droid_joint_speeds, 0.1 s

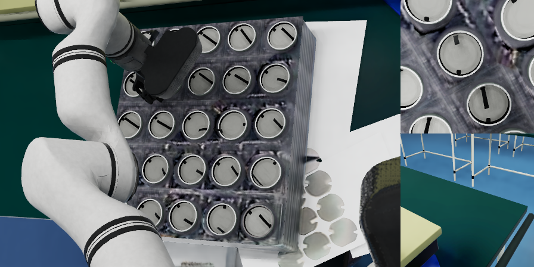R joints 12 116 -44 -115 -132 -92 147, 430 -317 200, 79 23 -58, 28 -96 1, 62. L joints -65 -85 103 28 128 83 -43, 485 347 93, 13 11 -98, -64 77 0, 57. Camera -5 1 936, 39 32 -87, -20 -89 -42

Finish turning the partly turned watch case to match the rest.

[0.00, 0.00, 0.00, 0.00, 0.00, 0.00, 0.00, 0.00, 0.01, 0.00, -0.01, 0.00, -0.01, 0.00, 0.03, 0.09]
